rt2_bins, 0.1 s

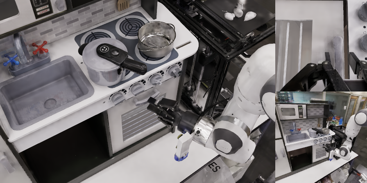R 597 5 394, 96 27 1, -1 1 100, 38. Camera 163 470 1344, 43 -40 -81, -68 -73 0

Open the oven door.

0 130 128 129 128 128 128 143
